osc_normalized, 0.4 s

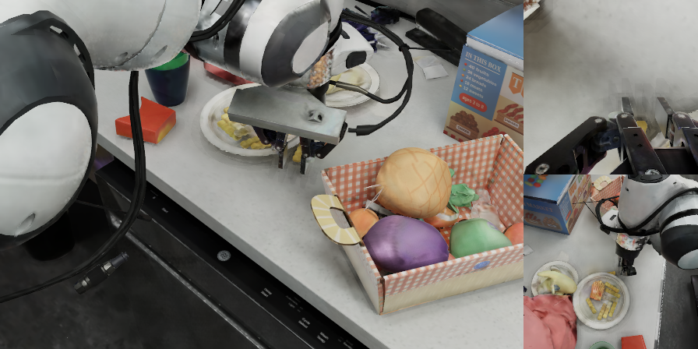R 751 38 26, 8 7 -99, -28 96 4, 27. Camera 154 -315 632, 61 42 -67, 56 -83 0

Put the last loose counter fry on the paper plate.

[0.066, 0.009, -0.003, 0.002, 0.000, 0.044, 0.37]
